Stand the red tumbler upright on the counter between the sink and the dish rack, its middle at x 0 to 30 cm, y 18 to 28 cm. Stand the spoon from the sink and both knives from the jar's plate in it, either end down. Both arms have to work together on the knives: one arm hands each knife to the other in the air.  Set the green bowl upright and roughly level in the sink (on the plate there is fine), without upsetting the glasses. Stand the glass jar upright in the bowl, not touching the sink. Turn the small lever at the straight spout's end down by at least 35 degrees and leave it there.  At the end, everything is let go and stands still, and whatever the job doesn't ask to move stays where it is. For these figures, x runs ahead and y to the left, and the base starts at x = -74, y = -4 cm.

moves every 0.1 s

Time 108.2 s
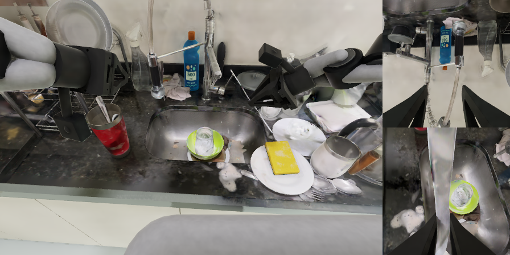C545 R534576348429567522522493597013e612513265 L463549336527560576405503531038e423502221

R475488499503502511490 L516490502501502500505
R471488500504504513490 L517489502501502500505
R475491498503502511490 L515490502
R474491498502502511490 L515490502501501501500
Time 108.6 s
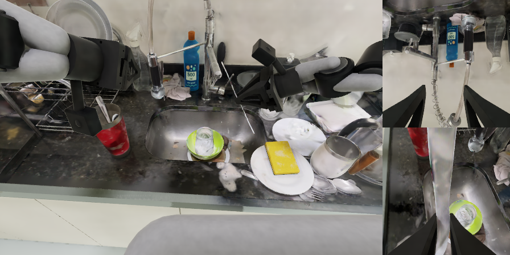C545 R526572347421555527528493596013e613515266 L469546336529559575406503534042e423501222

R468489501503503513490 L517489502501502501500
R472492499503502510490 L516490501
R470493497503501510490 L514492501501501500505
R467490501503503512490 L517491502501501500505
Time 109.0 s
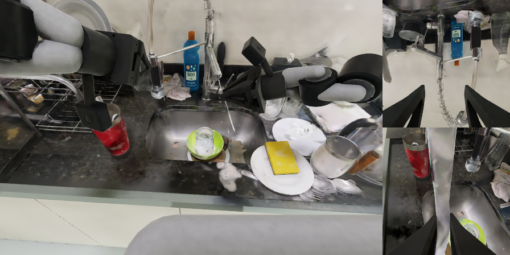C545 R517570348416544532532493594013e612518270 L474544336530559575407502536043e423499224

R468491499502502511490 L517489502
R466491498502502511490 L516490502502502501500
R467491501503503512490 L515490502
R467492499503502512490 L516489502
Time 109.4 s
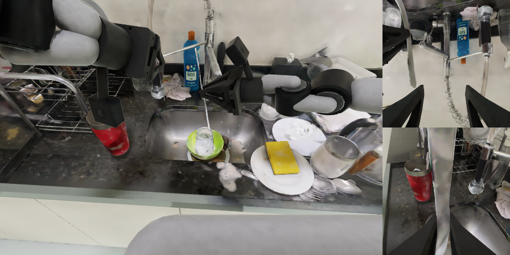C545 R503567347411527537537497593013e610526277 L481541336531559574408501539046e424497227

R480495498502501507490 L510491502502501500500
R485494500502501505490 L508492503502501500505
R484493501502501506490 L508492503501501499505
R483493500502501506490 L509491503
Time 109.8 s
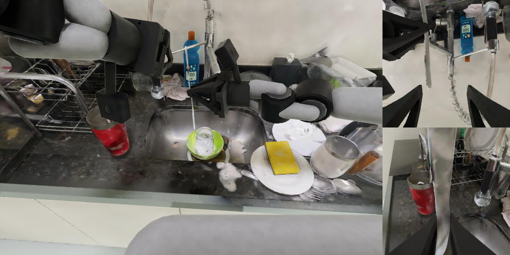C545 R496565346409519538538499592013e608531281 L484540336533559574409500540049e424496228

R486494501502501505490 L507493503
R490495502502501504490 L505493503
R491496502502501503490 L504493503502500500500
R493496502501501503490 L504494503
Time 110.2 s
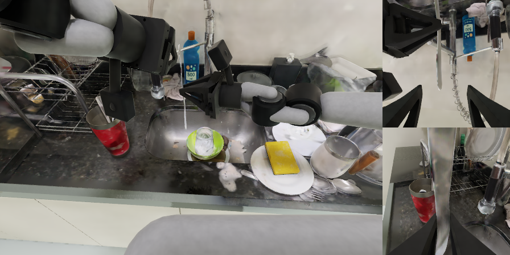C545 R492564346409515538538500592013e607535284 L486539336533559574409500541049e424495229

R494496502501501503490 L504494503
R495497502501502502490 L504494502e505495499
R494496503502502502490 L504493502e506494499
R494496502502501502490 L502494503
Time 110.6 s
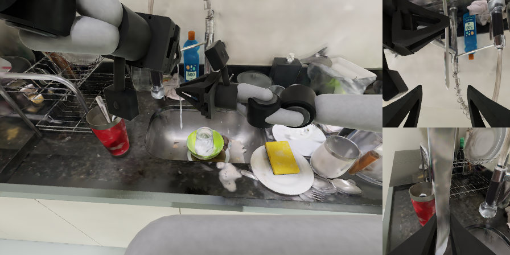C545 R490564346409512539540500592013e606536285 L488538336533558574409499542049e426494229

R496497502 L501494503
R499498502 L500496503
R500497502 L499496503
R500497502 L499496503
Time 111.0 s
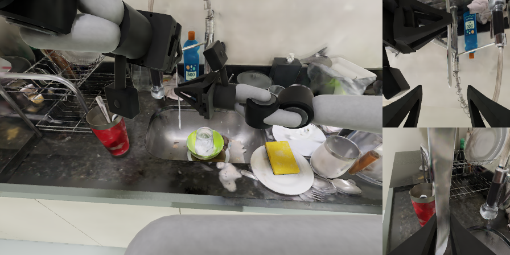C545 R489564346409512539540500592013e606537285 L488537336533558574409499541049e426494229

R500497502 L500496502
R500498502 L500497502
L500498501
hold
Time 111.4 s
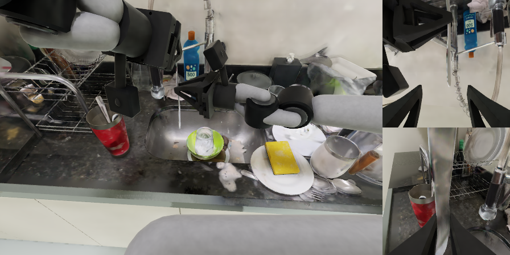C545 R489564347409511540540500592013e605537286 L488537336533557575409499541049e426493230

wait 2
L500503510499500498500
L500507519498500495500
L502514519498500496500
L505517513
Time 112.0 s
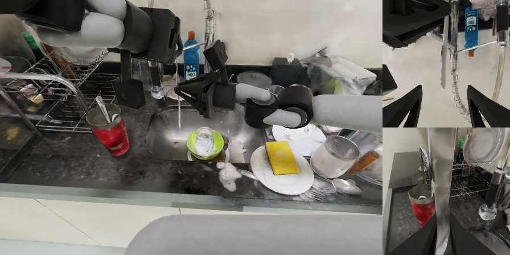C545 R489564347409511540540500592013e605537286 L488538342535556575409503541049e426492234

L506513509
L503511508
L502510508
L501509507
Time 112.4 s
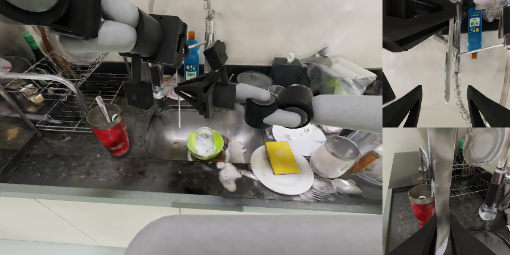C545 R489564347409511540540500592013e605537286 L491541345537556574409505541049e427491240

L501508506
L501508506
L500507504
L500506504
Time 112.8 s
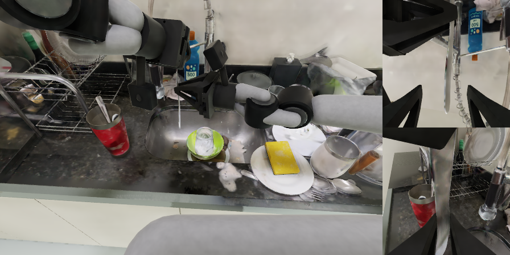C545 R489564347409511540540500592013e605537286 L492543347537556574409505541049e427490243

L500506505
L499506503499500501460
L499505501499500501460
L498504501499500501465
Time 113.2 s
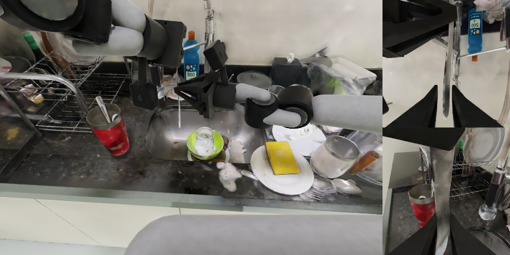C545 R489564347409511540540500592013e605537286 L492543348536556574409505541011e428490244

L498504500499500501485
L499504499499500501495
L499504499499500501495
L500503499499501500495
L500502500
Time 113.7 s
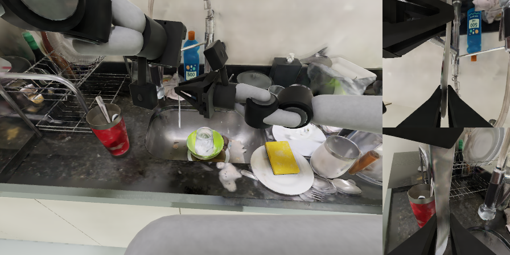C545 R489564347409511540540500591013e605537286 L492544348536556574409504541006e428490244

hold
hold
hold
R500499500500500500528
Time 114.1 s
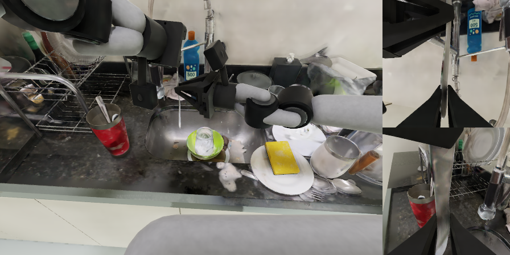C545 R489564347409511540541500591016e605537286 L492544349536556574409504541005e428490244

R500499500500500500528
R500500500500500500522
R500500500
hold
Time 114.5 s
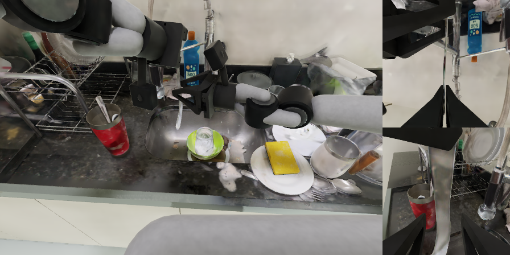C545 R489564347409511540541499591039e606537285 L492544348536557574409504541002e427490244

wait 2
R513497494
R527496488
R526499490
R525502493 L485494499502497501499
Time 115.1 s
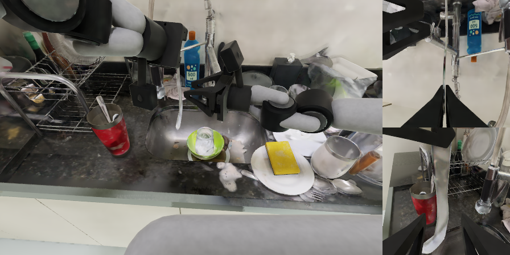C545 R497563344409510541541500591039e610532279 L492544348536557574409504541002e427490244

R525499490 L471490499504495501499
R525497487 L463487499505493501499
R528499491 L464485498505494500499
R527498489 L463485499506494500499
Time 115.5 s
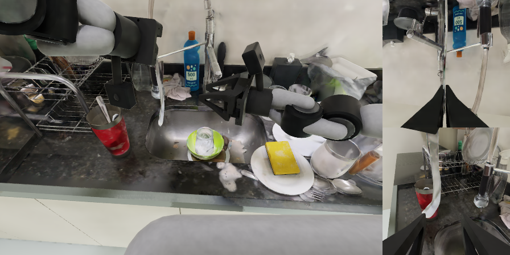C545 R506561339409510540540500592039e613527270 L479541348530553579406501535002e425493236

R527499489e503475475 L461485499506494500499
R518500494e500480485 L475489499504496500499
R508497500 L475490500503496500499
R503496503 L469491500504495501499
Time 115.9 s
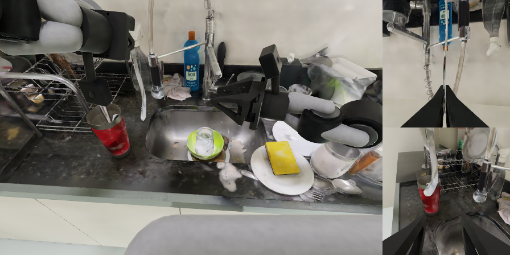C545 R511561336409510540540500592039e614521265 L467538348525549583404499529002e424496230

R501499501 L460490500505494501499
L475492499503496500499
L476494500503497500499
L470494501504497500499
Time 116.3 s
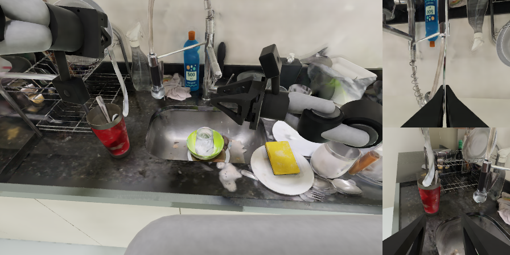C545 R511561336409510540540500592039e614521265 L456536348520547586403497524002e424498226

Re496492501 L462494502504495500499
Re496491502 L475494501503496500499
R499497501 L482495501503498500499
R498497499 L483496501503498500499
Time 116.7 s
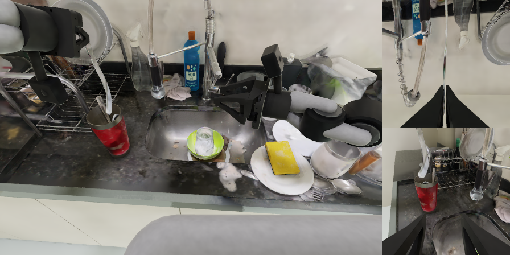C545 R512562337409511541541499591039e613519265 L446535349516544588402496520002e423500223

L480497502503497499499
L485498501503498499499
L487497501
L489499500
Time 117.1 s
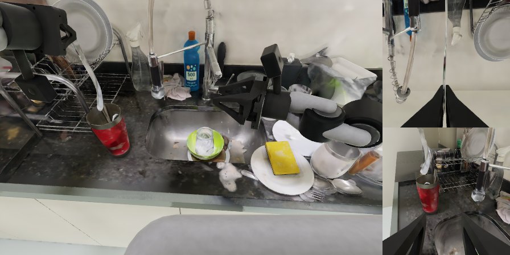C545 R512561337409511540541500591039e613519265 L441534350514542590402495518002e423501222

L491499500501498500499
L492500500
Re496493502 L492500501
Re496493502 L491500501
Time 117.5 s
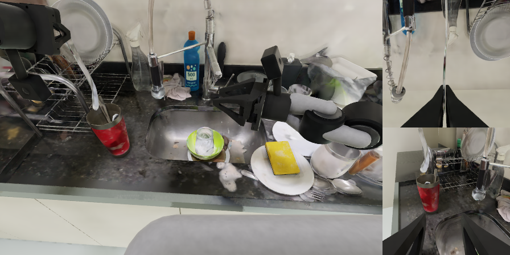C545 R512562336409511541541501591039e613518265 L438534350513541590402495517002e423501222

R499496501 L493500500502499500499
R499497501 L495499500
L497501500
hold
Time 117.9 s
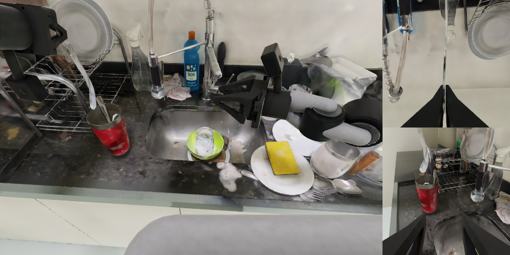C545 R512561337409511540541499591039e612517265 L437534350512540591401494516002e423501222

hold
hold
hold
hold
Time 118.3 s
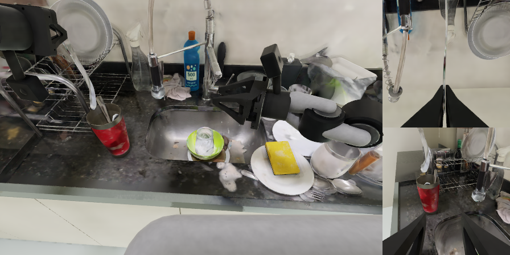C545 R512562337409511540540500591039e612517265 L437534350512540591401494516002e423501222

hold
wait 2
L499514500497500498499
L498530500494500495499
L499527500494500496499
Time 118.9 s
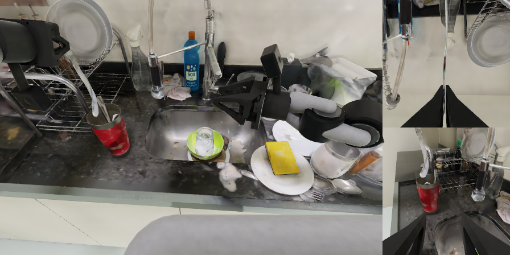C545 R512562337409511540541500591039e612517265 L435541350513544589401498515002e422501223

L500525501497500499499
L503527502
L502530501
L501535499
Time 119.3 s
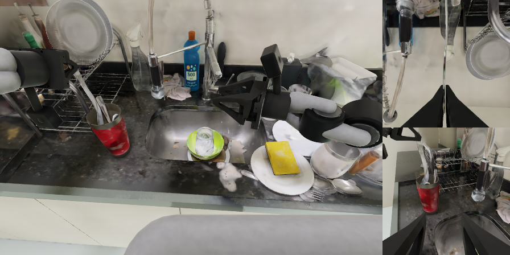C545 R512562337409511540541500591039e612517265 L434552350513544589401500515002e422501227

L503533501
L503536501
L502526500
L502519501e494503510
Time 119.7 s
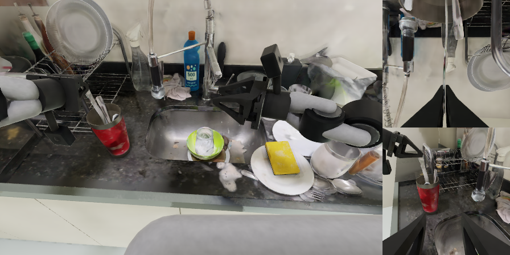C545 R512562337409511540541500591039e612517265 L435564349514545588401500516002e421501231

L500517502e493504510
L500521499
L499521497
L500513500
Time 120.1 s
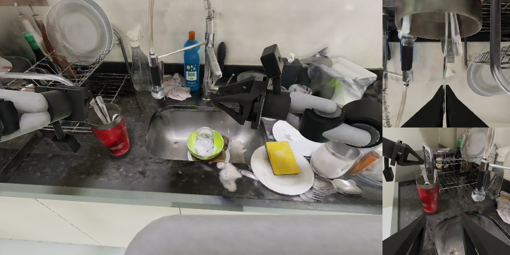C545 R512562337409511540541500591039e612517265 L435571350514545588401500516002e419502235

L501509502
L500509502
L500508501
L500507501
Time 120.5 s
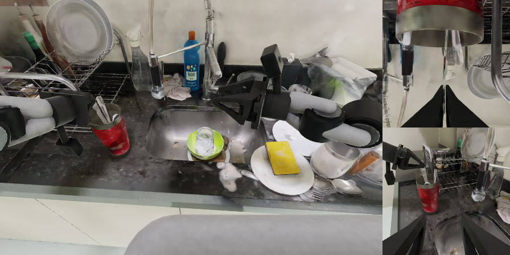C545 R512562337409511540541500591039e612517265 L435574350514544589401500516002e419503238

L500507501
L500506501
L500504501500500500540
L500501502500500500540
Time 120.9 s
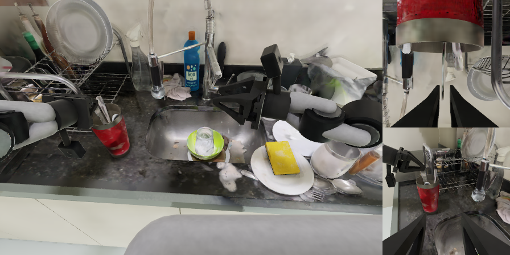C545 R512562337409511540541500591039e612517265 L435576350514544589401500516011e418503239

L500500501500500500539
L500500501500500500519
L500500501500500500507
hold
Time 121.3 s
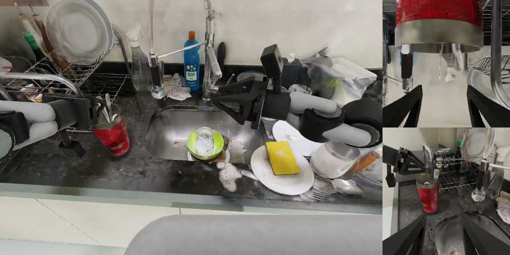C545 R512562337409511540541500591039e612517265 L435577350514544589401500516049e418503238

hold
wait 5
L498485487
L496470474
L495459467
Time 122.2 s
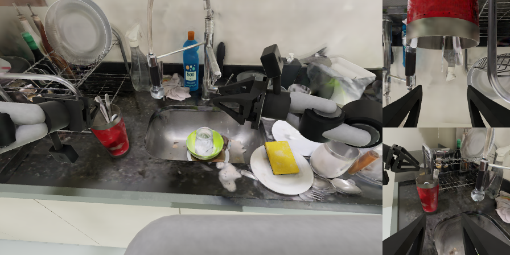C545 R512562337409511540541500591039e612517265 L434572344514546588401500516049e420504230

L494455469
L496472481
L498485494
L502494500
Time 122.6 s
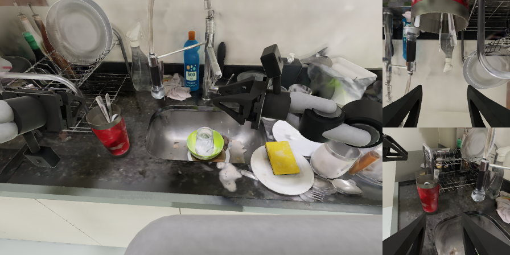C545 R512562337409511540541500591039e612517265 L432564337513545588401501514049e422507216

L502495500
L502496500
L502495500
L502496500
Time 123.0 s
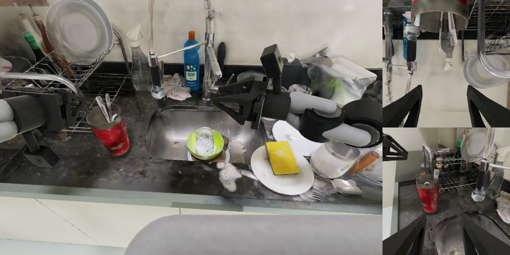C545 R512562337409511540541500591039e612517265 L433564337513545588401500515049e422507216

L502498500
hold
hold
hold
